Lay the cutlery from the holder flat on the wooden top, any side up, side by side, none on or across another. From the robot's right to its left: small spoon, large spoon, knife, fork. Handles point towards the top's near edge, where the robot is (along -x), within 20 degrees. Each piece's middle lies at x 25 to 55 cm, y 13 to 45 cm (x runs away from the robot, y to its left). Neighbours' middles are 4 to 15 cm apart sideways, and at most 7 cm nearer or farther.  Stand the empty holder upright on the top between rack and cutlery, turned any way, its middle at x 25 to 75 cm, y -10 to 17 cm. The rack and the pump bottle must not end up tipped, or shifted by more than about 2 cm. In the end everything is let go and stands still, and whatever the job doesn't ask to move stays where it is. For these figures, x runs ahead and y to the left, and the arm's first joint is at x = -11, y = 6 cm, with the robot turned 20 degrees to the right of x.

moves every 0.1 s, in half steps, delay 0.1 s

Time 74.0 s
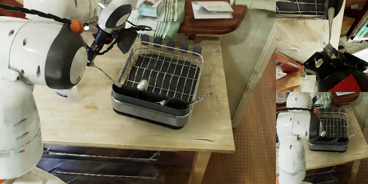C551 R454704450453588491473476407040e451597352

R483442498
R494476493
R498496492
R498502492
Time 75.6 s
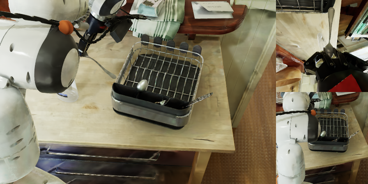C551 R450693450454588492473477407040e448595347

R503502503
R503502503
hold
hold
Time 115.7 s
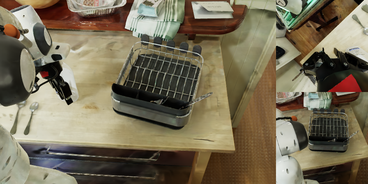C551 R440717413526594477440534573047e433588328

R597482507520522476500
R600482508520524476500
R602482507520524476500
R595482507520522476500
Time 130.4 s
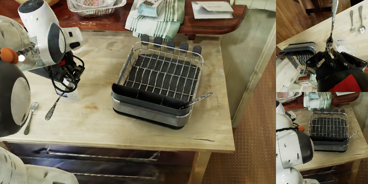C551 R443708429514598511410507543023e435587317

R423528515498466515490
R432524517499468513490
R429526520497468513490
R425526523497466513490
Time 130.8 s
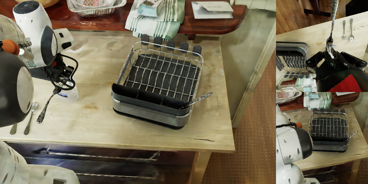C551 R431711429504599509404502527023e435587320

R434524522497470513490
R430528523499470513490
R428530524499472513490
R432530523499474511490
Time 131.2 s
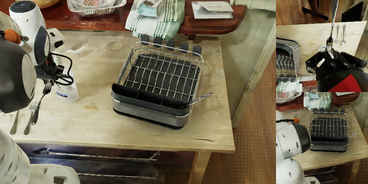C551 R419714431496600506401495510023e434588326

R426534526500484506490
R423536529503492503490
R415538532
R437530526
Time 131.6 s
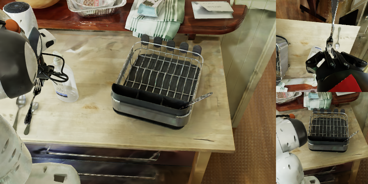C551 R408718433491600504400491499023e433589333

R435532528504506499490
R434534531504508499490
R427538535504508499490
R444532530505508496490
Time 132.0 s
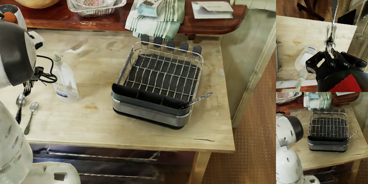C551 R397723436490599503401490498023e431591339

R443538532505508496490
R439540535505508496490
R430544540505506496490
R445536534505506496490
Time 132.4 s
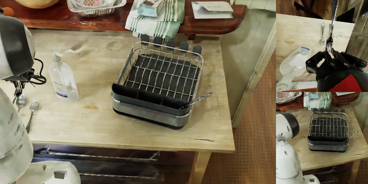C551 R387727438490599503401490499023e428594346

R439538535505506496490
R438540538505506496490
R427542543506506498490
R442534537506506498490
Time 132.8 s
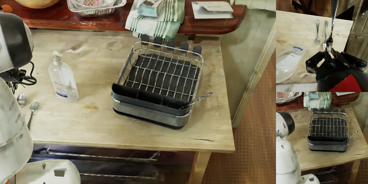C551 R377733441491600502400491499023e424598354

R438538538506506498490
R436540540508508498490
R427542543508508498490
R442534537508506498490
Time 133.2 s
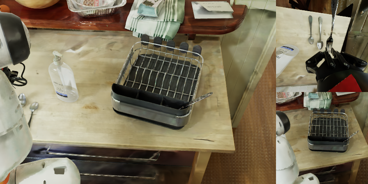C551 R367738444491600502400491499023e420603360

R440536539508506498490
R445536542508506498490
R445534542508506498490
R448532539508506498490
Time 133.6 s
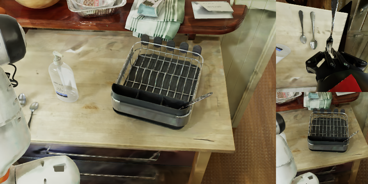C551 R357743447491600502400491499023e415608366

R465522532506506498490
R481524528506508498490
R494524524506508498490
R500524521505508496490
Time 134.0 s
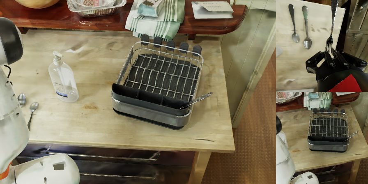C551 R351748450490599502400490499023e412613370

R499522519508506498490
R497520518508506498490
R494518516508506498490
R497518518508506498490
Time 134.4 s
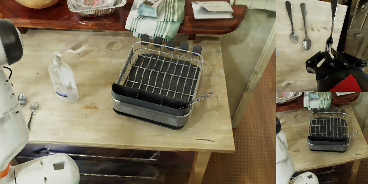C551 R351752450491600501400491499023e410616371

R497518518508506498490
R498512517508506500490
R498506517508506500490
R500500516508506500490
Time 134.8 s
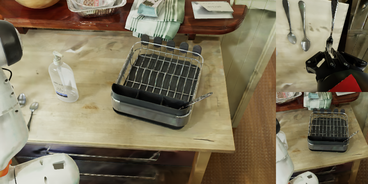C551 R350754450491600501400491499023e410617372

R500496516508506500490
R502496516508506500490
R502496514508506498490
R503498510506506498490
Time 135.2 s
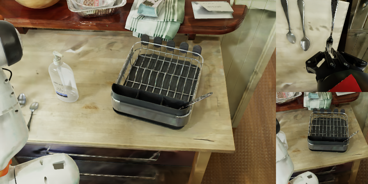C551 R350754452491600503400491499023e409618373

R502500506504504499490
hold
hold
hold
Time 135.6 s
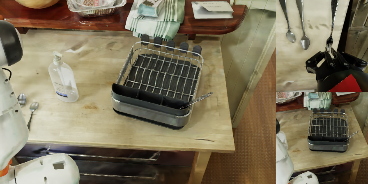C551 R350754453492600505400491501023e409618373

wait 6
R501510498
R501520498
R500526500
R500528500
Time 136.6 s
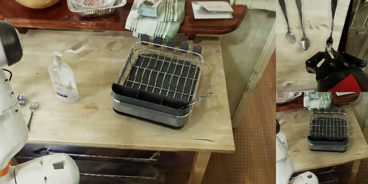C551 R350755452492600505400492501023e409618373

R499524502
R499522504
R497520505
R498520507
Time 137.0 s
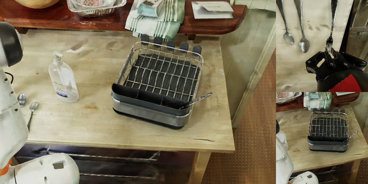C551 R351759452492600505400492501023e409620374

R496518507
R496512507
R496506507
R494502510
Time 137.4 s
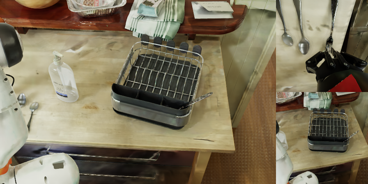C551 R351761451492600505400492501023e408621375

R494500510
R496500509
R496500509
R498502507
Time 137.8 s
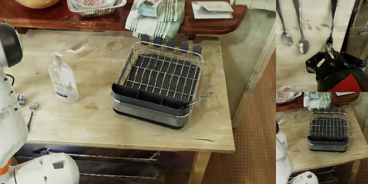C551 R350761452491599505400491501023e408621375

R499502502
hold
hold
hold
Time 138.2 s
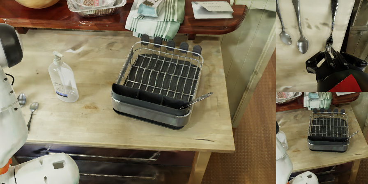C551 R350761453491599505400491501023e408622375

hold
R501500498500500500515
R501500498500500500515
R502500499500500500515
R502500499500500500508
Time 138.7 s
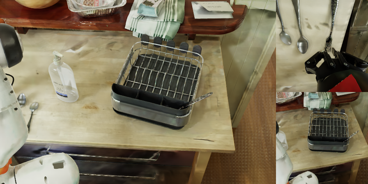C551 R350761453491599506400491501034e408622375

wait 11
R501468498
R503436497
R537412484500500500509
R572396466498500499509
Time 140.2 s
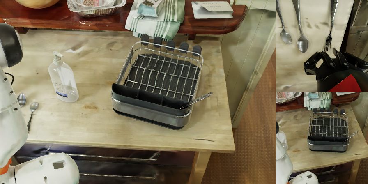C551 R350759453491599506400491501039e409620374

R598408450498504499507
R612426440497506497500
R611442434497508497500
R580460443498506499500
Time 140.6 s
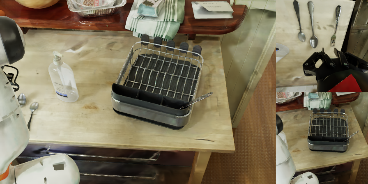C551 R362748451494600508400493503048e414611368

R573464447499512498500
R574464451501518498500
R582460451503524497500
R564466460504522499500
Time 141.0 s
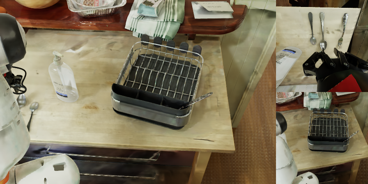C551 R373744445497600507400497509048e418604361

R566462459507522496500
R569462458507524496500
R579460455509526493500
R562466462507522496500
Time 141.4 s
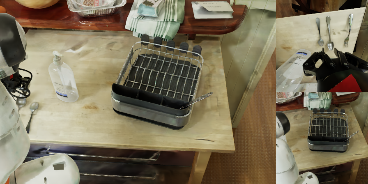C551 R384741441501600508402500519048e421600355

R566464459509522495500
R569462458509524495500
R579462455509526493500
R562466462507520496500
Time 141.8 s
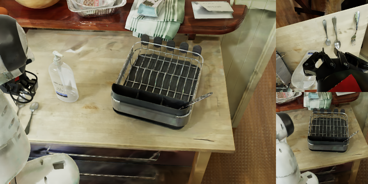C551 R395737437506599510404503529048e424596349

R566466459507522496500
R569464458507522494500
R581462455506526492500
R566468459505520495500
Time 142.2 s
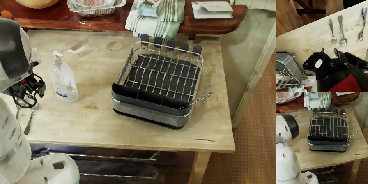C551 R405733433511599512408505539048e428592343

R572466460505522495500
R578466460504524493500
R591464461506528490500
R573470465504522493500
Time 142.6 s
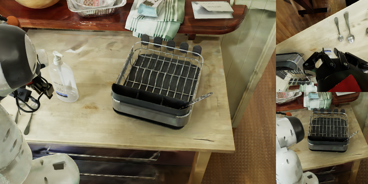C551 R415730430515598513413507548048e432590336

R576468467504522493500
R580468468504524493500
R593468468506526490500
R576472473504522493500
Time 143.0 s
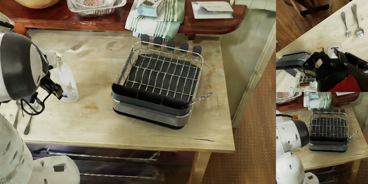C551 R426727427521597513419509557048e435589331

R578474474506522492500
R580474476506524492500
R591472475506526490500
R573476478504522493500
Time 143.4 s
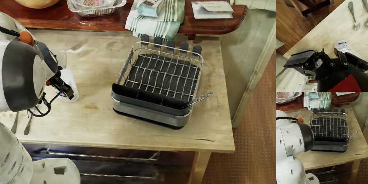C551 R439723425526596513427511567048e438588326

R576476481504522493500
R580476482504524491500
R593476483505526488500
R574480484504520491500
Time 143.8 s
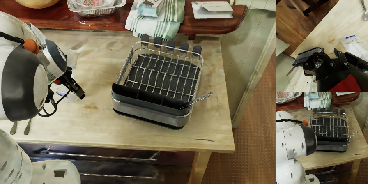C551 R451721424531594511435513575048e440588323

R577478487506522490500
R580476488506524490500
R592474489506526490500
R575476492504520493500
